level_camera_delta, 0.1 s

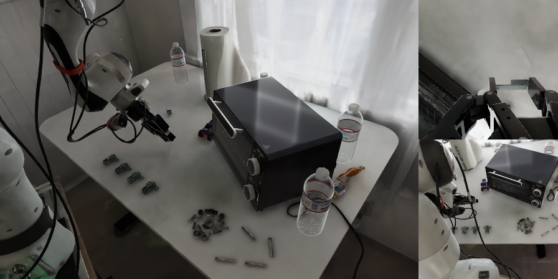R -189 591 767, 60 79 -15, -54 54 64, 45. Camera 647, -5 62 78, 100 9 0

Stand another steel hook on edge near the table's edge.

R499489470477482505460
